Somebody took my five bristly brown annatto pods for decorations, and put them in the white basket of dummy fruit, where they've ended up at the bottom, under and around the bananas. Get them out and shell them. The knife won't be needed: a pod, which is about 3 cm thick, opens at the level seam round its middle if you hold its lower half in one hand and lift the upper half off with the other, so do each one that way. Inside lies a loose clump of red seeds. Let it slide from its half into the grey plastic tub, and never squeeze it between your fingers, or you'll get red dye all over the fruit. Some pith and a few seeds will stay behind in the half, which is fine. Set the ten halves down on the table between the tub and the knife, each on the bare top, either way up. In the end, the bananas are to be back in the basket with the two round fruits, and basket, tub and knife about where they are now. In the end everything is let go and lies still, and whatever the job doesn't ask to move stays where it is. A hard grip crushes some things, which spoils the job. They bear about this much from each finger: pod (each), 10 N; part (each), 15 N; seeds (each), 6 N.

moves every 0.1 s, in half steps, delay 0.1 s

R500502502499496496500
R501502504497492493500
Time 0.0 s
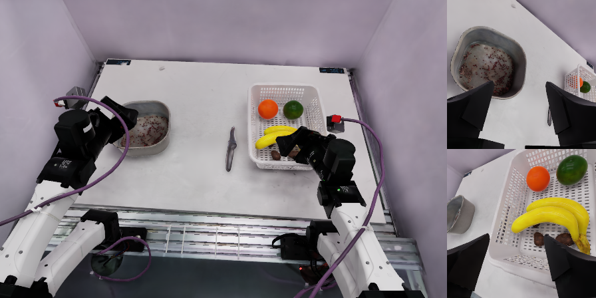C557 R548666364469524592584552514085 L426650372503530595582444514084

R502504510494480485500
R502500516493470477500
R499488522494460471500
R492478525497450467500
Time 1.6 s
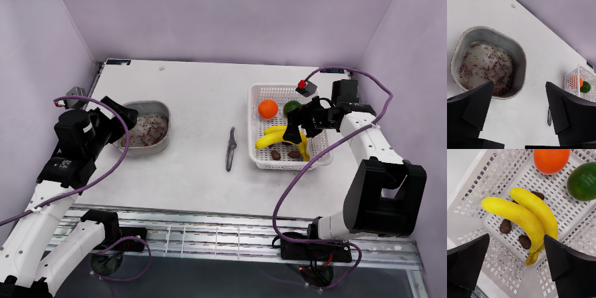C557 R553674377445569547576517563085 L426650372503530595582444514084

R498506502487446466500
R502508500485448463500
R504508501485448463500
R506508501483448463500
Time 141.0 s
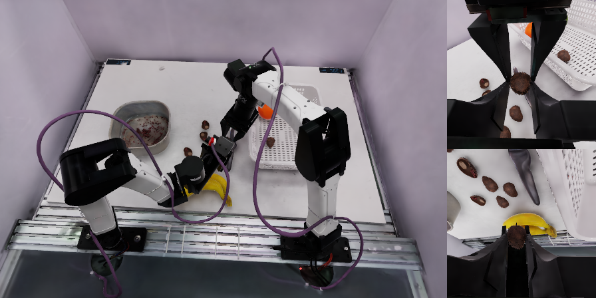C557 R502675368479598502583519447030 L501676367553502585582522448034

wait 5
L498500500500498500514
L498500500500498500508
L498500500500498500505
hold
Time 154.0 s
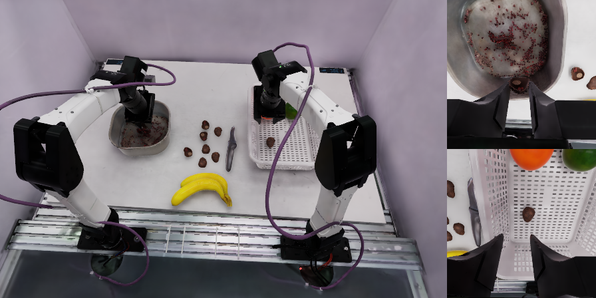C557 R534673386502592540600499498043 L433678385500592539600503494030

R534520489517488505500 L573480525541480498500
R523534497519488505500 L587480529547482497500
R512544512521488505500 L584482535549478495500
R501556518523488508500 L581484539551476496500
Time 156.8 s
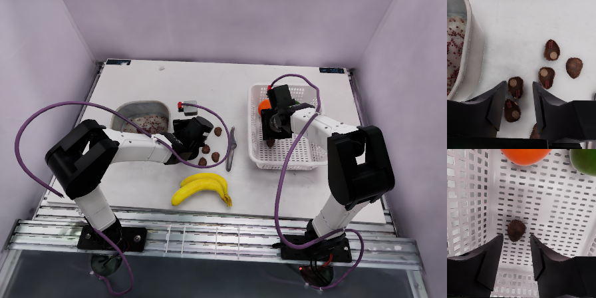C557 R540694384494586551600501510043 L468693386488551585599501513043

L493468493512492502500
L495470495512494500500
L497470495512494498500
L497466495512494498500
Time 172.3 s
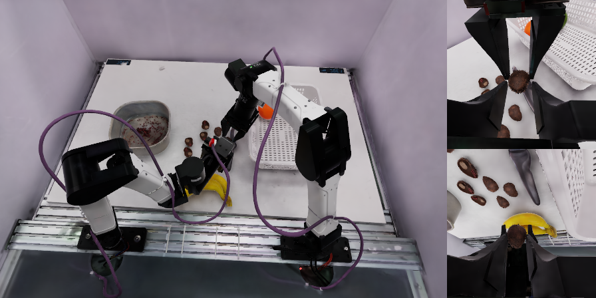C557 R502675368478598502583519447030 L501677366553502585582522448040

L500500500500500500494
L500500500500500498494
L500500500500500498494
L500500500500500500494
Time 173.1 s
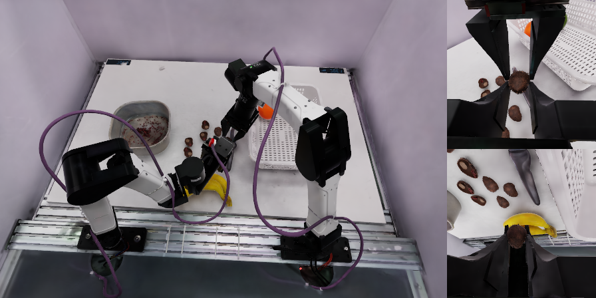C557 R502675368478598502583519447030 L501676366553502585583521448030

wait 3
R500498502
R502496502
R505488507
R511478510
R516466517 L492500501
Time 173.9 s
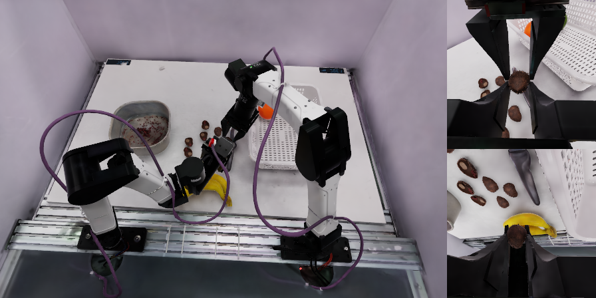C557 R503675368478598502583519447030 L501676366553501585583521448030

R517454521 L483502504
R517460521 L454506511498494502500
R516474517 L426506519496490499500
R511496510494496497500 L433502514496492499500
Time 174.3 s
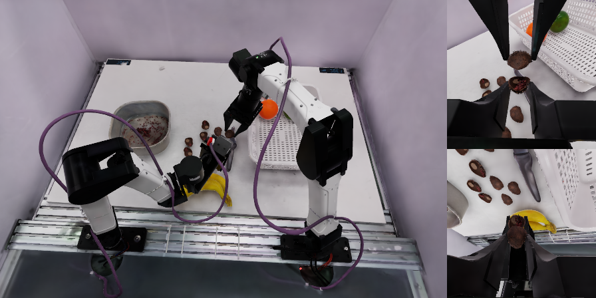C557 R505667371477597505582522447030 L498677368552502585583521449030

R507506509494496497500 L429484513497488491500
R504512511496496497500 L429480513496484487500
R504510515 L411490515492478487500
R499514520500492498500 L402494521490474486500
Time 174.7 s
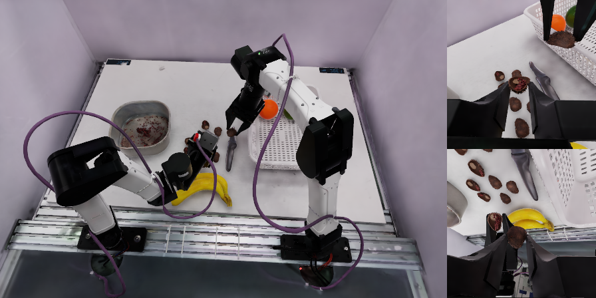C557 R506666371478598503582520447030 L486676372545502589588518456030

R494520525505488497500 L398498521490472486500
R490528527507484495500 L396504520488470488500
R490526525507486495500 L421510512489476492500
R483532534511482494500 L419512512487476492500
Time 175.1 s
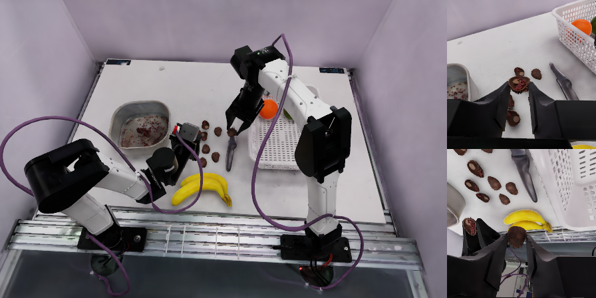C557 R506668371479598502584519449030 L474674376535501594593511466030

R474538540518478491500 L415514511487476492500
R467546545522472489500 L397516514485470492500
R468540538520474491500 L420514510489478494500
R467542542524472491500 L424518509483480495500
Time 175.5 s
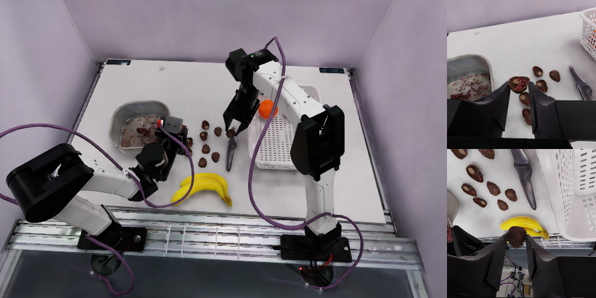C557 R504672374482598505589518457030 L462673380522503597597505477030

R467544545526472490500 L420526508478484499500
R464550549526470488500 L409528510474482498500
R460564549526466486500 L407530510468490499500
R458570548527464484500 L414544509457496504500
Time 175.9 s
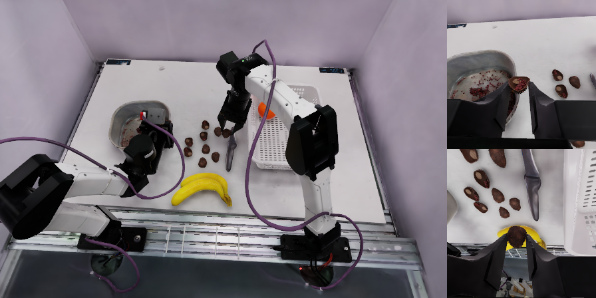C557 R500677377485598512594518472030 L447672384510508599599501490030

R462562549526466486500 L428546507455502505500
R464566547529464484500 L438540507453506503500
R466572547529464482500 L441544505449510502500
R471570542527466484500 L447544500451510503500
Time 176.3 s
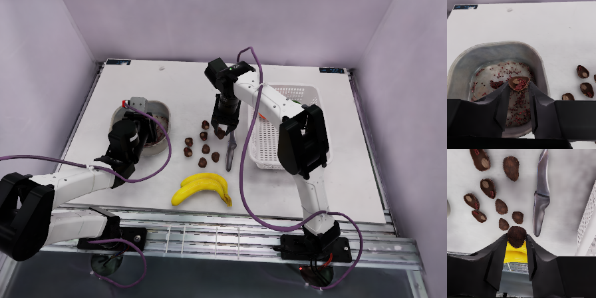C557 R496682381487597520598516486030 L434675387506524597600501494030

R471580542529464482500 L456546495447510502500
R473586542531460481500 L471552491443512503500
R476590541533460481500 L484562485436512506500
R476590541533460483500 L491570480434510508500
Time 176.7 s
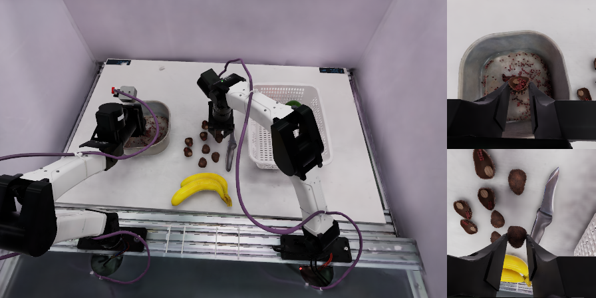C557 R493693384491595529600508506030 L425678391507546588600499493030

R478578537526470488500 L503572470432508508500
R480562537522480491500 L501570466432506508500
R482546536517488496514 L497562465432504508500
R486538528513492496514 L496554463432502508500
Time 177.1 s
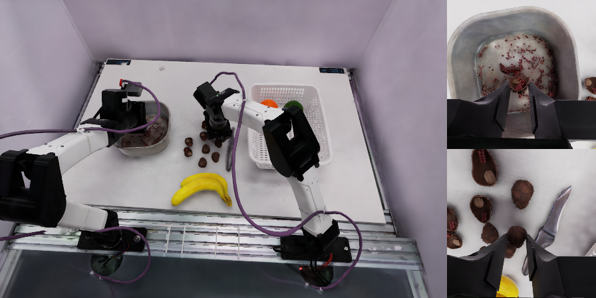C557 R492700385491593534598503517031 L426685391508567574600499491030

R489530521510494498511 L494544461432502508500
R491526517509496497500 L494538459432502508500
R492508513507496495500 L493532454432502508500
R492486511507496495500 L491530450430502507500
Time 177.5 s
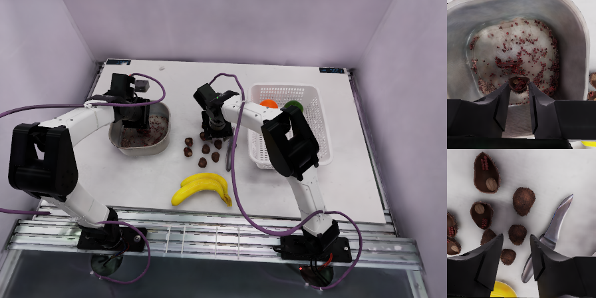C557 R492702387490593537598503519042 L426690393506586550600499490030

R497456506507496497500 L490526446436502508500
R502428498507496497500 L490520444440502507500
R500418500508496499500 L491514442450502507500
R505400491510496500500 L492508448463502504500
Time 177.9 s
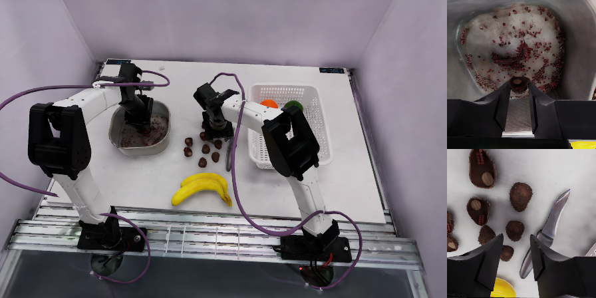C557 R493699385493594534598501519042 L426693392504596529600499490030

R513392484510496502500 L491504452471502504500
R520392475510496500500 L492502458475502504500
R513418482508496499500 L493500467481502503500
R515432480506496499500 L494502471483502504500
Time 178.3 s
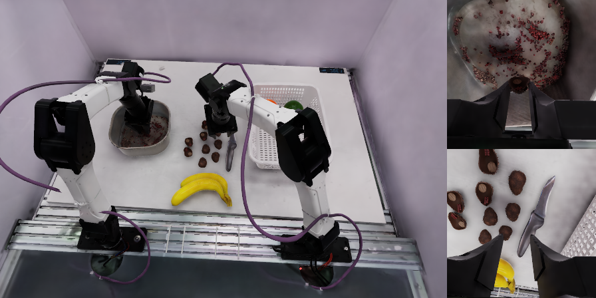C557 R496684381491592537598502519042 L426693390503598521600499491030

R516448478505496497500 L495502469486502502500
R518454476505496497500 L494500471488502502500
R516452476507496497500 L496500475490500502500
R516458478507496497500 L496500483492500501500
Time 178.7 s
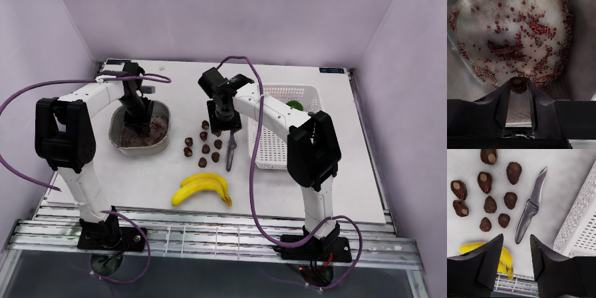C557 R499678378490592537598503519042 L426693387502598517600499490030

R511472483505496497500 L497500491
R510484487503496494500
R510490489503498494500
R510488489503498494500
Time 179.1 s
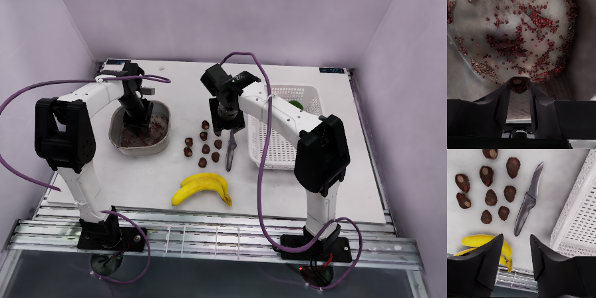C557 R500674376490592538598503519042 L425693386502599515600499490030

R510484489503496496500
R507478491505496497500
R505482493505496497500
R503488496505496497500
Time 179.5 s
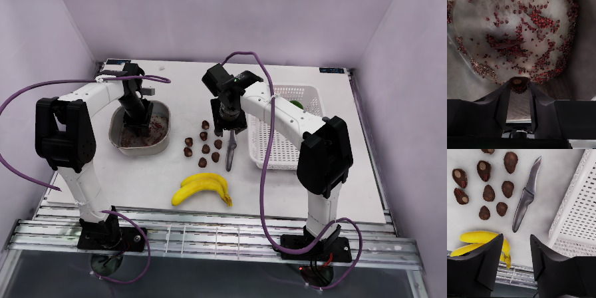C557 R502672374490592537598502519042 L425693386502599515600499490030

R500494500505496497500
R500496502505496497500
R500496502505496497500
R500496502505496497500
hold
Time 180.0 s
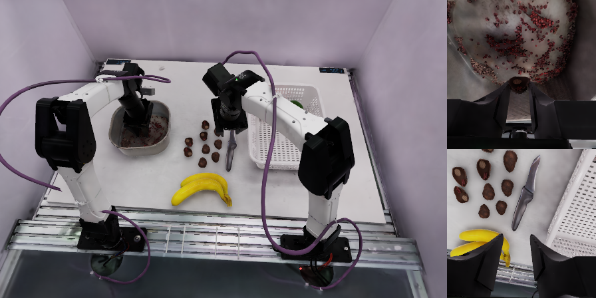C557 R502672374491592537598502520042 L425693386502599515600499490030

hold
hold
hold
hold
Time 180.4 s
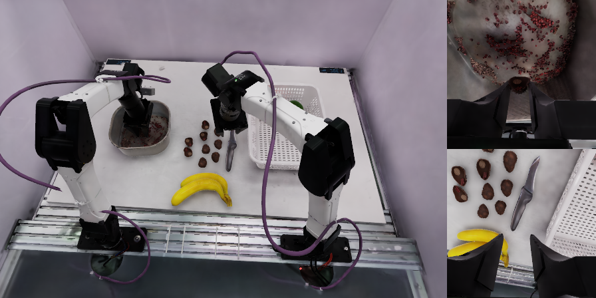C557 R502671374491592538598500521042 L425693386502599515600499490030

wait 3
L504486501506498501500
L508472503512498502500
L517444507524494502500
L526418512536490502500
L526414514536488502500
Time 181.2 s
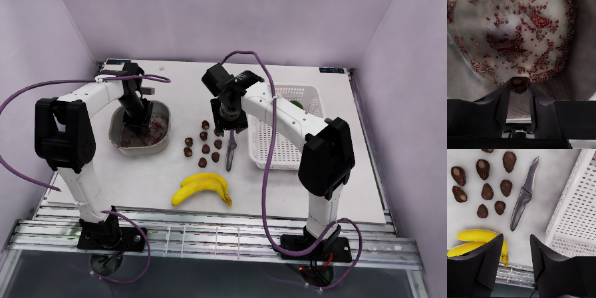C557 R502671374492592539598500521042 L426691386502598517600499491030

L542418519542486502500
L551434522542484504500
L551450524538484504500
L561460527540482504500
